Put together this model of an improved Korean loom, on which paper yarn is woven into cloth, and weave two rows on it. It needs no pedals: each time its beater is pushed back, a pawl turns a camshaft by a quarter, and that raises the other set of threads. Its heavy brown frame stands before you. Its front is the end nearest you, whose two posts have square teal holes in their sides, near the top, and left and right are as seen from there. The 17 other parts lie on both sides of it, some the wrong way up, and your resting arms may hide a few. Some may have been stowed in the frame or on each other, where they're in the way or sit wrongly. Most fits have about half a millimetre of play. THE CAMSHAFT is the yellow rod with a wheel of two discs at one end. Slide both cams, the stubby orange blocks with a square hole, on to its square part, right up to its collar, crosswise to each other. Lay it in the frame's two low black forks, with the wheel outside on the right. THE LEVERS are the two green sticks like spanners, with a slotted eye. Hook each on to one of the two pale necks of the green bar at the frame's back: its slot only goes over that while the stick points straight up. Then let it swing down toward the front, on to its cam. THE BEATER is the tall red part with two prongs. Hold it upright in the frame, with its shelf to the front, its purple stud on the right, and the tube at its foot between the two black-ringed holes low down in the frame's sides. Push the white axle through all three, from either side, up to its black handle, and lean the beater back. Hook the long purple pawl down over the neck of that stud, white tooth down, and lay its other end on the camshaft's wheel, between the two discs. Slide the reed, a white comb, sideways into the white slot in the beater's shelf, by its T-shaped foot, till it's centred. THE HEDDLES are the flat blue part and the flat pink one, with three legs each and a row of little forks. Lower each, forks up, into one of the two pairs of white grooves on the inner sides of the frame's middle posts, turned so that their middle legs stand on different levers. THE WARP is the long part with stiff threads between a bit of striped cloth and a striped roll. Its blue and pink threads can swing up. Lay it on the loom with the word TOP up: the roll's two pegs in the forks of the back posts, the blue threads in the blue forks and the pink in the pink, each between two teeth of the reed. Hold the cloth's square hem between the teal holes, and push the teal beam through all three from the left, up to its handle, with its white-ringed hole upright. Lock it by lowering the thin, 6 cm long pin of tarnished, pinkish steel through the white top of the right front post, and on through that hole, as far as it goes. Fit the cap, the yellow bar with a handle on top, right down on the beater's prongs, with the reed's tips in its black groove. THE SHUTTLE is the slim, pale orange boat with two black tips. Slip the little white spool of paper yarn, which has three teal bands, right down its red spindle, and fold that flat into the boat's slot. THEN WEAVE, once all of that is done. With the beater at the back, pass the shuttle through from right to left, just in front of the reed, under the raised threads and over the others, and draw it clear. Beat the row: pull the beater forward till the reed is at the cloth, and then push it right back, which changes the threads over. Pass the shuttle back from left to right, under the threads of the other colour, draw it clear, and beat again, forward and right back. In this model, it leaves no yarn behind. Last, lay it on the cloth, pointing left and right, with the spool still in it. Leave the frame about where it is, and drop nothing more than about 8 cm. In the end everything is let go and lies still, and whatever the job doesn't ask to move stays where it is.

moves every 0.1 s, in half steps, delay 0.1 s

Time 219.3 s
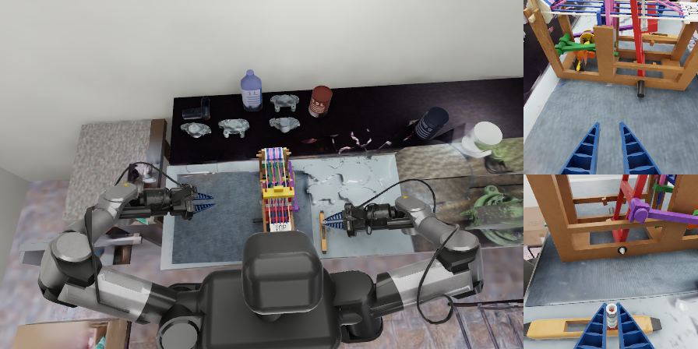C567 R552771314412547502503501600009e618688269 L452746328584550519522500402020e387665267

hold
R500502500500500500514
R500500500500500500508
R500500500500500500506
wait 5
R508494502
R517490500
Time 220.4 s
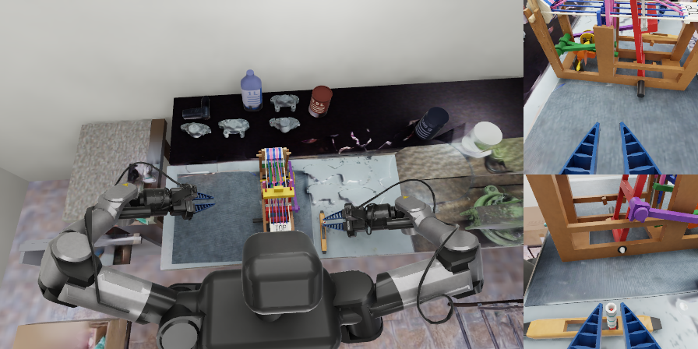C567 R552772314412547502503501600018e618688269 L452746328584550519522500402020e387665267

R533484499
R540478499
R527486501
R510496501
hold
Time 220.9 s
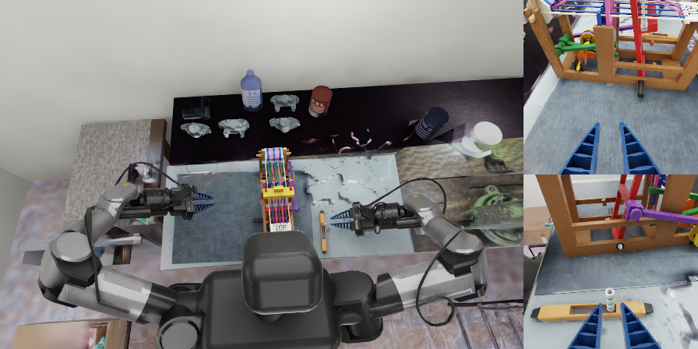C567 R558768314412547502503501600018e618686268 L452746328584550519522500402020e387665267

hold
R493482507499500488482
R485466513500500478482
R467474530504498471494
R459498535505496461500
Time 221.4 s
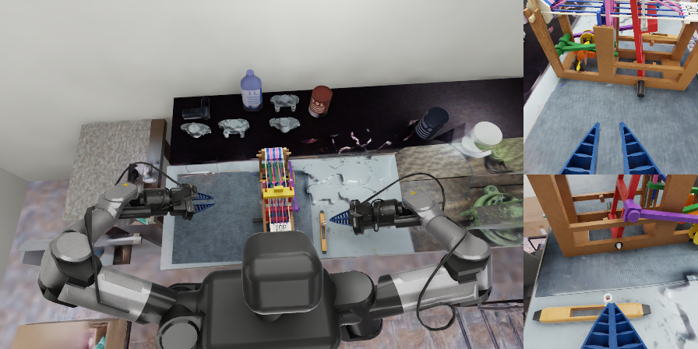C567 R557766315418557502504503600000e618682265 L452747328584550519522500402020e387665267

R467518522505496475500
R480532509506496491500
R493534483
R494516466
R496508462
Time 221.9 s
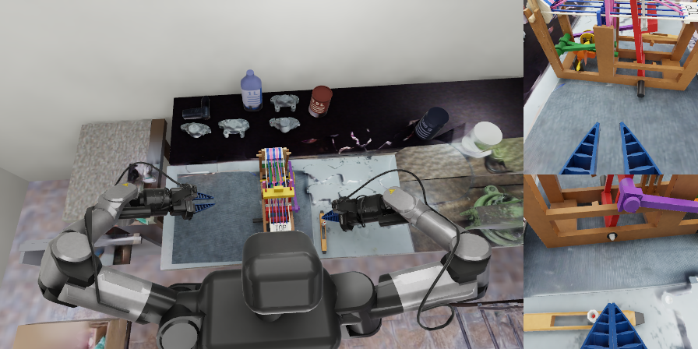C567 R551771317428569502503500600000e618681267 L452746328584550519522500402020e387665267

R499508462
R503510464
R505514465
R505520468
R504524471
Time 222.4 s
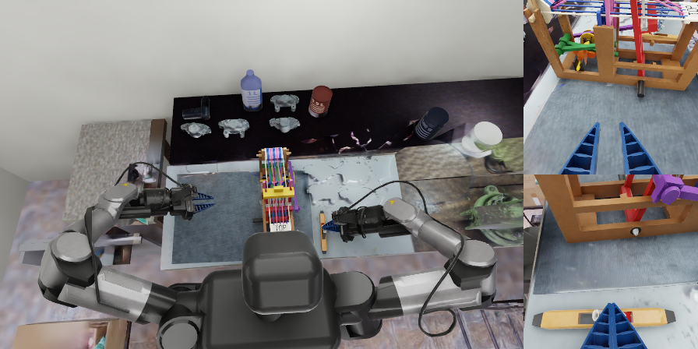C567 R551774309428569502502500600000e618679262 L452746328584550519522500402020e387665267

R502526477
R500528483
R498518489
R498506494
hold
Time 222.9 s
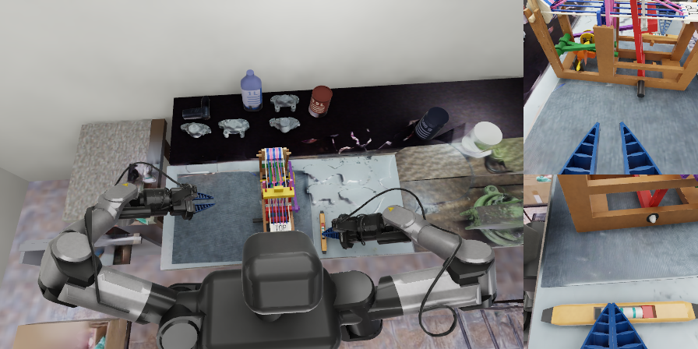C567 R552779304428570502502500600000e619680262 L452747328584550519522500402020e387665267

hold
R500504500
R500508500
R500510500
R500510500
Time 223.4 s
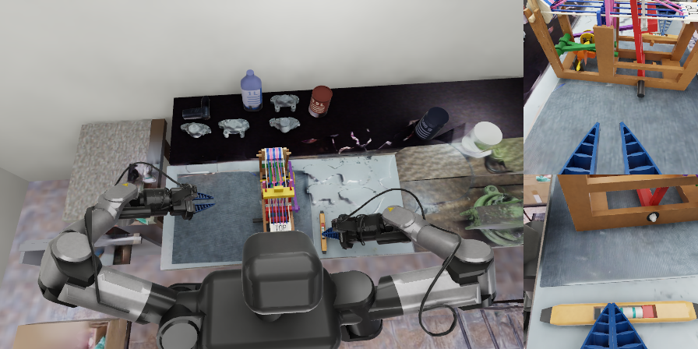C567 R552780304428569502502500600000e619681263 L452747328584550519522500402020e387665267

R500508500
R500500500
hold
R500498500
hold
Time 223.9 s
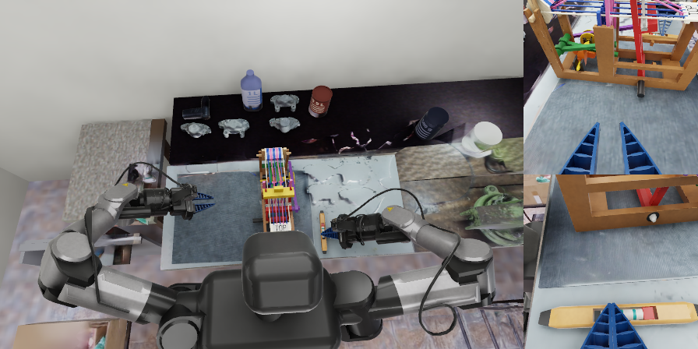C567 R551780305428569502503500600000e619681263 L452747328584550519522500402020e387665267

R500470500
R501442502
R501456504
R499484503
hold
